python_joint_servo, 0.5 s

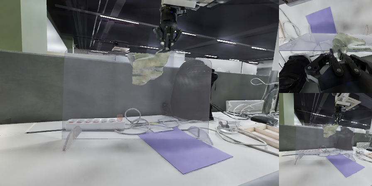R joints -2 8 -4 -96 1 105 8, 605 -61 434, 0 -1 -100, 26 97 -1, 22. Camera 40 309 282, 91 -39 -10, -39 -92 5
arm.servo_j([-0.036, 0.137, -0.073, -1.681, 0.017, 1.831, 0.136])
arm.gripper.move(0.022)

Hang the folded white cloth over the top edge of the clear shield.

arm.servo_j([-0.039, 0.149, -0.073, -1.663, 0.025, 1.819, 0.131])
arm.gripper.move(0.040)
